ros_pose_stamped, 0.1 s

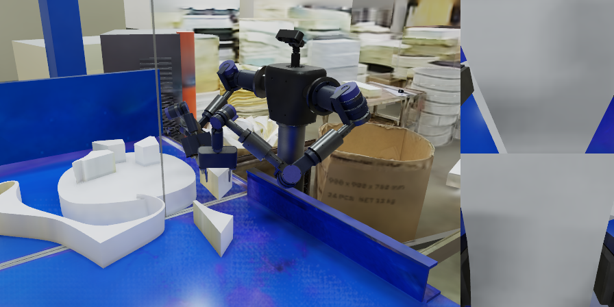R 445 -15 220, -7 50 -86, 99 16 1, 44. L 466 113 226, -20 -31 -93, -84 54 0, 89. Camera 1325 1482 931, -52 -78 -34, -83 56 0
right_pose: {position: {x: 0.4453, y: -0.0149, z: 0.2196}, orientation: {x: -0.626, y: -0.735, z: -0.173, w: 0.194}}
right_gripper: {position: 0.0442}
left_pose: {position: {x: 0.4662, y: 0.1128, z: 0.2256}, orientation: {x: 0.472, y: -0.861, z: 0.089, w: 0.167}}
left_gripper: {position: 0.0894}

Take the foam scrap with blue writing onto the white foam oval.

right_pose: {position: {x: 0.4454, y: -0.0148, z: 0.2196}, orientation: {x: -0.627, y: -0.735, z: -0.173, w: 0.194}}
right_gripper: {position: 0.0000}
left_pose: {position: {x: 0.4665, y: 0.1127, z: 0.2440}, orientation: {x: 0.472, y: -0.861, z: 0.089, w: 0.167}}
left_gripper: {position: 0.0898}
